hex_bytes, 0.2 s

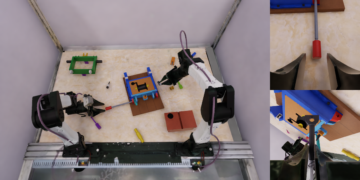R 130 809 508, -50 84 21, 52 48 -70, 10. L -221 901 397, 95 20 24, 24 0 -97, 39. Camera 945, -3 87 49, 100 3 0

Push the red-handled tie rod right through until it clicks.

7648EF8307FF74E94AFFF800800800800800800881
